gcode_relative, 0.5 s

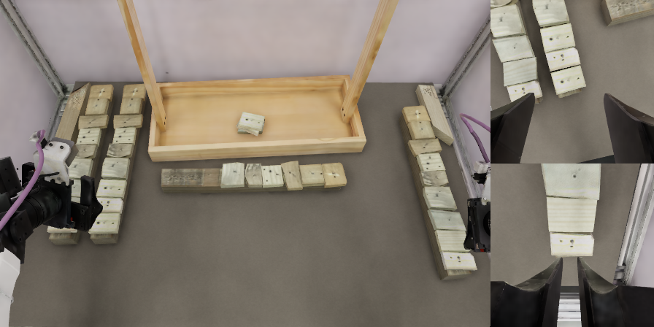R 237 -454 124, 36 -1 -93, 2 -100 2, 17. L 289 343 196, 70 -18 -69, -24 -97 1, 80. Camera -20 6 875, 51 1 -86, 1 -100 -1

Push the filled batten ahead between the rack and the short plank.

T1 G91 G1 X-58.8 Y-0.7 Z-33.0 A2.2 B-3.8 C1.0 S15.9
T2 G91 G1 X0.0 Y0.0 Z0.0 A0.0 B0.0 C0.0 S80.1
